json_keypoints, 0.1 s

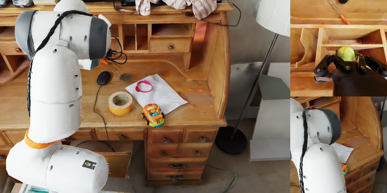R 764 76 270, 85 11 -51, -12 99 1, 61. Camera -277 -248 957, 68 6 -73, 9 -100 0
{"arm": {"points": [661.8, 63.4, 331.4, 769.0, 36.0, 269.6, 759.3, 116.7, 270.6]}}

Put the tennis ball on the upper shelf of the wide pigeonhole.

{"arm": {"points": [677.8, 67.3, 322.3, 784.6, 59.2, 264.3, 779.6, 100.6, 264.4]}}
